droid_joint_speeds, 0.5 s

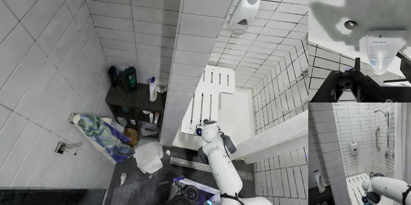R joints 32 98 -33 -65 -79 167 154, 680 31 -294, 59 -43 -68, 58 81 0, 68. Camera -13 416 1217, 44 13 -89, 29 -96 1

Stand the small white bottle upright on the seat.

[0.32, -0.85, 0.08, -1.08, -0.01, 0.14, 0.01, 0.29]
